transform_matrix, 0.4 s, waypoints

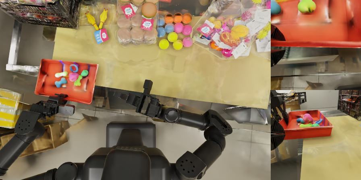R 342 75 110, 29 83 -47, -16 -44 -88, 0. L 316 394 24, 26 -5 -96, -95 18 -27, 16. Camera 306 -22 1044, 6 -1 -100, 1 -100 1
right matrix: 0.942 -0.162 0.295 0.342 -0.336 -0.442 0.831 0.075 -0.004 -0.882 -0.471 0.110; gripper: 0.000
left matrix: -0.183 -0.947 0.264 0.316 -0.983 0.176 -0.047 0.394 -0.002 -0.269 -0.963 0.024; gripper: 0.016

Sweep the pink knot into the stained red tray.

right matrix: 0.941 -0.162 0.297 0.342 -0.338 -0.443 0.830 0.075 -0.003 -0.882 -0.471 0.109
left matrix: -0.183 -0.948 0.260 0.314 -0.983 0.177 -0.047 0.394 -0.001 -0.264 -0.965 0.026; gripper: 0.024
